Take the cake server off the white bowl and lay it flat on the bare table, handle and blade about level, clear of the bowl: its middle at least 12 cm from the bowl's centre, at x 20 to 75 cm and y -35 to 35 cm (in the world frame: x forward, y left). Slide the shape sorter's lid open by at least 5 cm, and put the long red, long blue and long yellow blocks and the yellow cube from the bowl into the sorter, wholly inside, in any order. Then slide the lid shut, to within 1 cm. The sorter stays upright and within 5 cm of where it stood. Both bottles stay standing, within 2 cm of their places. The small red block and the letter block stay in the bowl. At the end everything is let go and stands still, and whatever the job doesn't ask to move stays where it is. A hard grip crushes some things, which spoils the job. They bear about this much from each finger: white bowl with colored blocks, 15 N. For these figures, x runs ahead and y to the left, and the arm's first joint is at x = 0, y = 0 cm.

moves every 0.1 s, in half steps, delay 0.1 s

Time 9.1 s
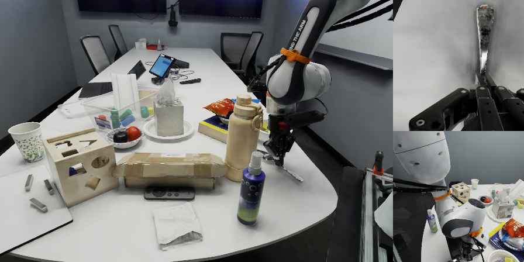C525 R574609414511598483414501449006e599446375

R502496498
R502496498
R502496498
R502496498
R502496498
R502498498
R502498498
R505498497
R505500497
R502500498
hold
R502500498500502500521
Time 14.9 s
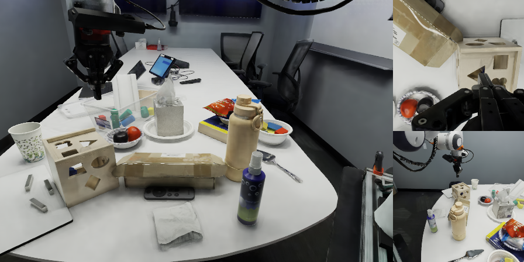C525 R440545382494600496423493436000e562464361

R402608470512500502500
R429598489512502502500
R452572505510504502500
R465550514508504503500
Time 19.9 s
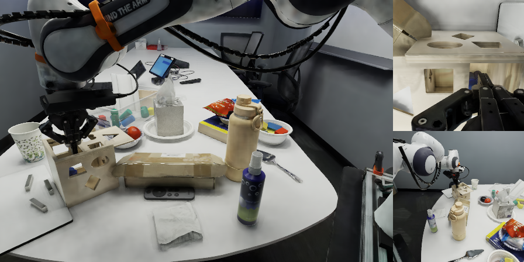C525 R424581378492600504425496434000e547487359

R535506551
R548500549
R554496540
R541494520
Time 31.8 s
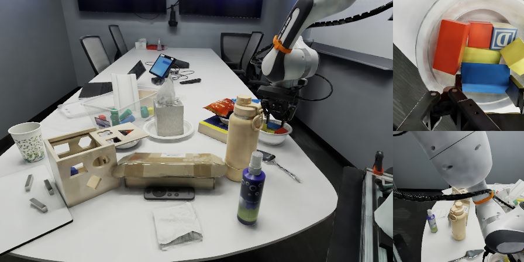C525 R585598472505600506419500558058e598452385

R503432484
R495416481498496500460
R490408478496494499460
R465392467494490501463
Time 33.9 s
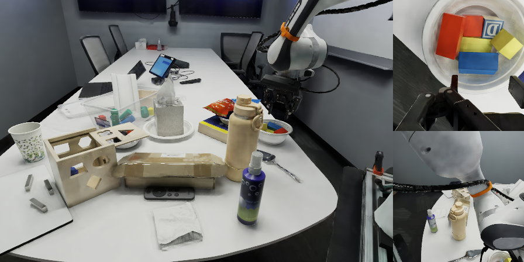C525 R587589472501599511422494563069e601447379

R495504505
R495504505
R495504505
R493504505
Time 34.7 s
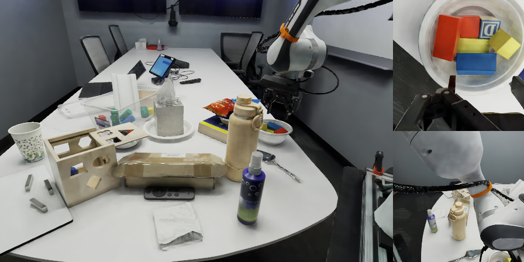C525 R586589473500599511424493565072e601448380

R499498504
hold
hold
hold
hold
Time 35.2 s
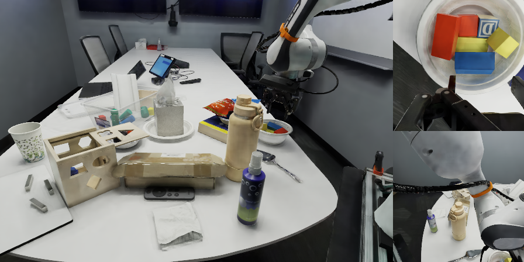C525 R586589473500599512424493565072e601448380

hold
R501510494
R500518490496498499500
R498528489
R498536489496496499500
R499526496
R502516502
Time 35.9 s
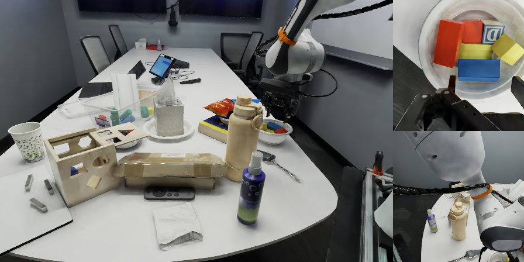C525 R585593471501600509424494565072e600449382

R501506504
R501500504
R501498504
hold
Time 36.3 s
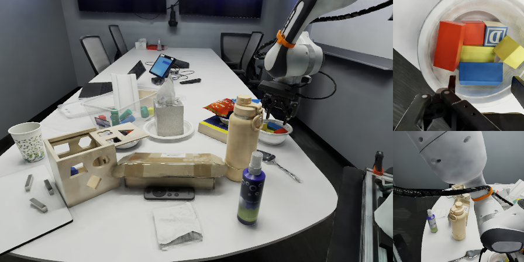C525 R585595471501600509424495565072e599450383

hold
R502510502
R500522502
R500532502
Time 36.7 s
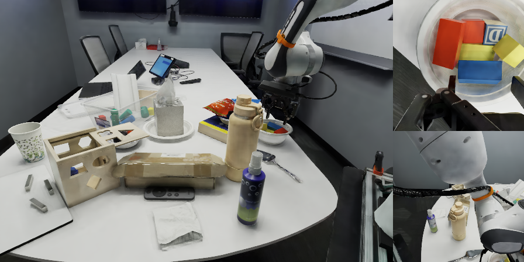C525 R586595472500600509423494564072e600450383

R502540502
R501530504
R501520504
R499508504
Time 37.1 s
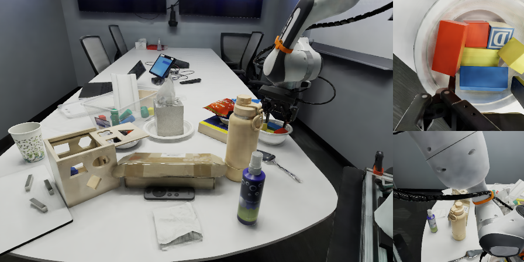C525 R586599472500600509423494564072e599452386

R499502504
R500498502500500500460
R500500502500500500460
R500500500500500500460
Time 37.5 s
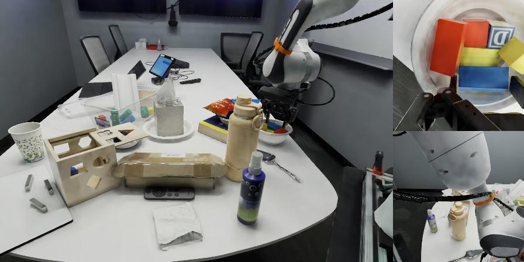C525 R586600472500600509423494564064e598453386

R500500500500500500460
R500500500500500500460
R500500500500500500460
hold
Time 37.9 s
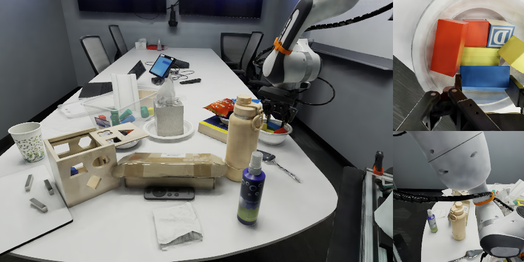C525 R586600472500600510423494564058e598453386

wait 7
R501486496
R499472492
R501450486
R502426480
R497404473498494502490
R495390462493490503490
R475374447491484504490
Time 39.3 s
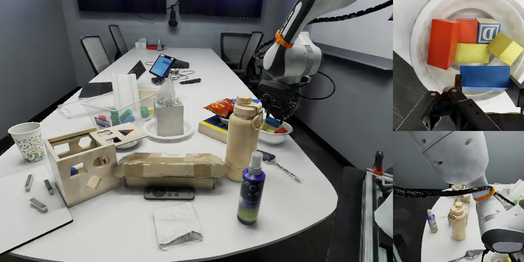C525 R584593474499599511423492563058e600450382

R457362435491480504490
R429366422493478505490
R408376412493478505490
R391398405495480505490
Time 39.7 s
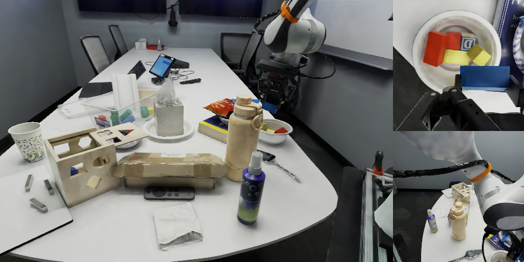C525 R575575470494600507417491556058e605443372

R384416401495482503490
R380434403498486502490
R380444403498488502490
R379454405498490500490
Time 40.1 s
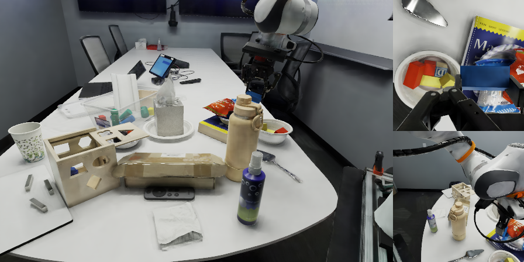C525 R554562459488599505412487546058e607439362

R379460407498492500490
R378464411498492500490
R377468416500492500490
R374472420500494500490
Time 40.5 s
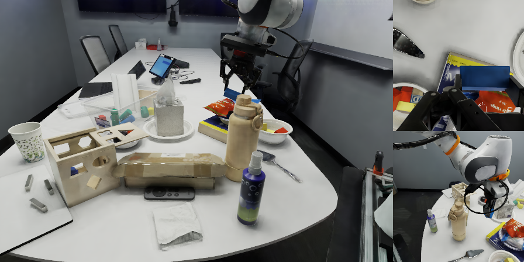C525 R532558445485599504409484539058e605438358

R372476422500494500490
R370482423500494500490
R367490427500494498490
R364498430500494498490
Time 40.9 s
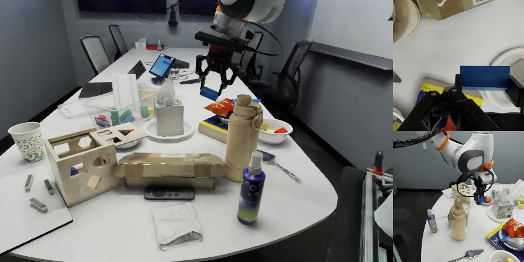C525 R510553432481598504408481533058e601438356

R362502434500496498490
R361506436503496496490
R359508437503496496490
R357512437505496497490
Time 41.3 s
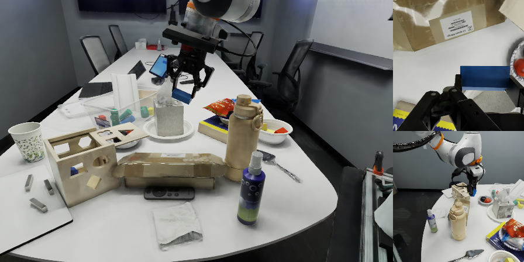C525 R489552420478598502406478528058e593441357

R357514437505496497490
R357516437505496497490
R355518437505496497490
R355522439505496497490
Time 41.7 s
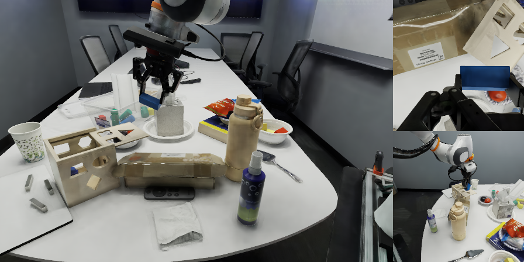C525 R467553408476597502406476523058e583446359

R355524439505496497490
R355530439505498497490
R353532438507498497490
R358538443507498497490
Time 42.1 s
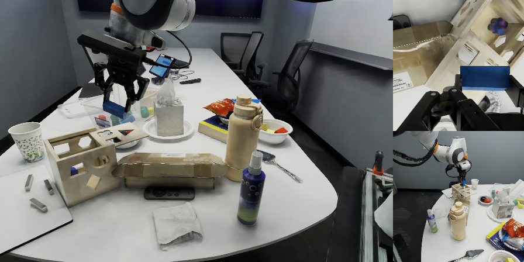C525 R445556396474596501405474518058e570455359

R363544448507498497490
R392544466507500495490
R420540483507502495490
R453528502507504495490
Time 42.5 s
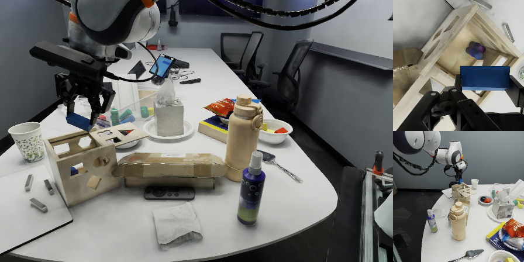C525 R427561386472596501405473514058e558467358

R477514512507506495490
R493504515507506495490
R502500513507506493490
R506500509507506493490
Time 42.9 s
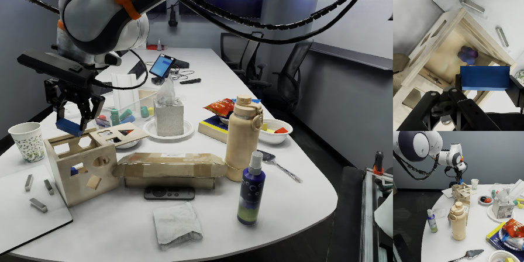C525 R422564385471596501405472514058e554473359

R508502510507506493490
R505504507505506495490
R504504503505504497490
hold
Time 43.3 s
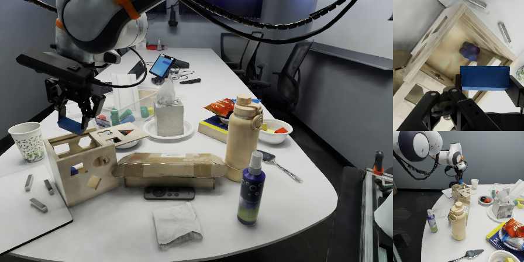C525 R423564386474596503405473515058e554473358

hold
hold
hold
hold
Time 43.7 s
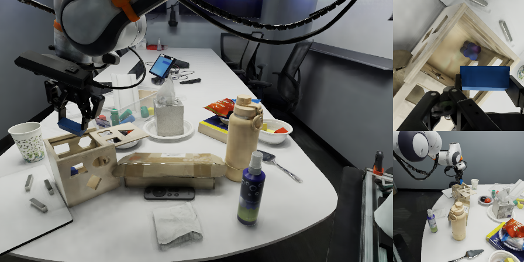C525 R423564386474597505405474516058e553473358

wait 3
R500506502500494502490
R500512502500490502490
R491542504499488504490
R483568505499488504490
R471596505499490504490
R460612505499492506490
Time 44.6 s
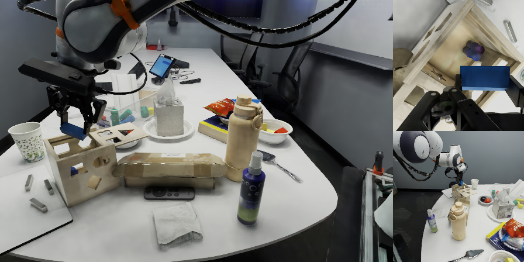C525 R423569387475597504404475513058e552476358

R458598505499494506490
R458580505499494506490
R465544502499494506490
R471516501501494508490
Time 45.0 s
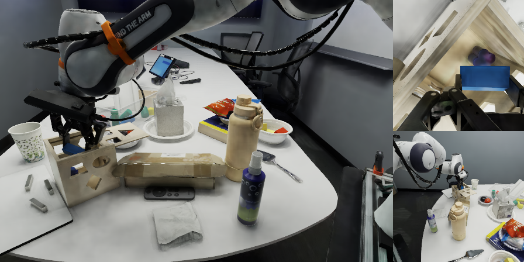C525 R420584388476597504404476513058e548485359

R478500500501496508490
R482494499501496506490
R486496499499496506490
R490498500499496504490
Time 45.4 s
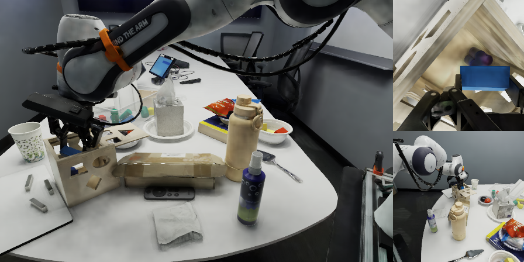C525 R418585388475597504404474512058e547488360

R492502499
R494504499
R494512499
R492518499
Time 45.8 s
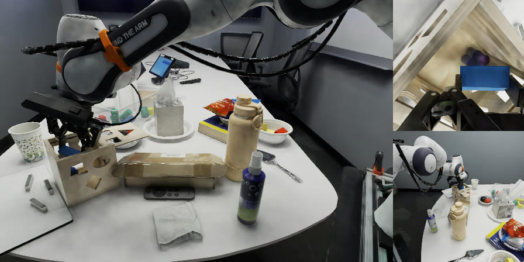C525 R417585388473596504404473511058e546489360

R492524499
R490526498
R490518498
R492510497
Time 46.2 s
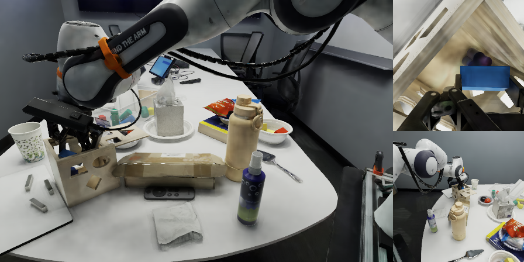C525 R416589388473596504404473510058e546491360

R494502497
R497498495
R499496496498500502514
R499496494498500502510
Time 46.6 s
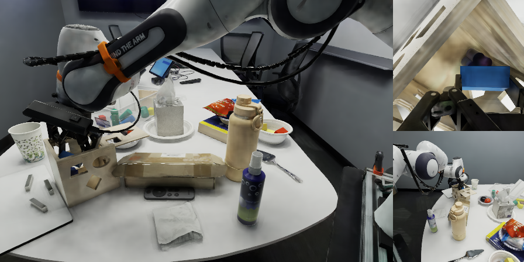C525 R416590388473596504404473510058e545493360

R501498494498500500510
R503498494
R503498496
hold
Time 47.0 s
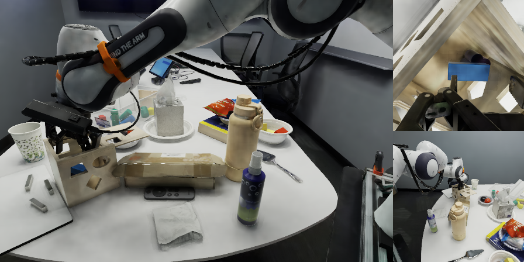C525 R415590388472596504405472510068e545493360

hold
hold
hold
hold
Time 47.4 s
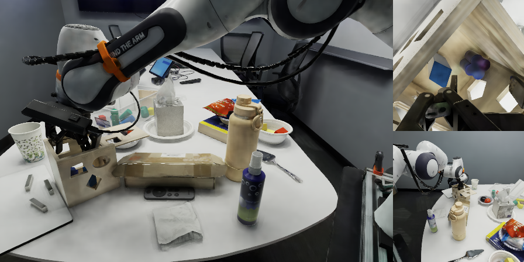C525 R415590388472596503405472511068e545493360

hold
hold
hold
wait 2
R506484499
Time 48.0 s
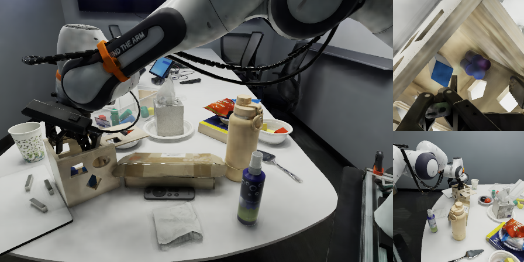C525 R415590388473596503404473511068e545493360

R510470500
R521440498
R531416496
R542406495
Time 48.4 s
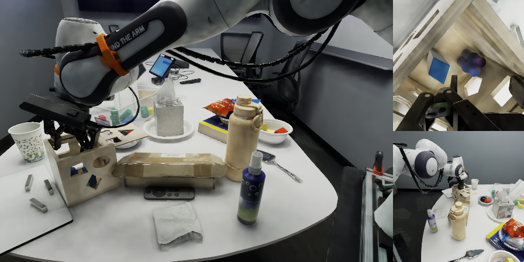C525 R415585388472596503405472510068e546490360

R550406495
R560424503499496494500
R568440508499492492500
R595446526500488490500
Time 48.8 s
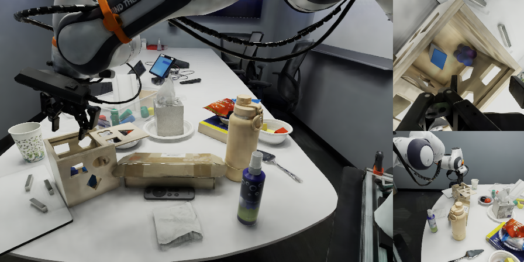C525 R418571388472596503404472509068e550480359

R619442538500484488500
R644440549500482488500
R663436554498482487500
R673440554498482487500
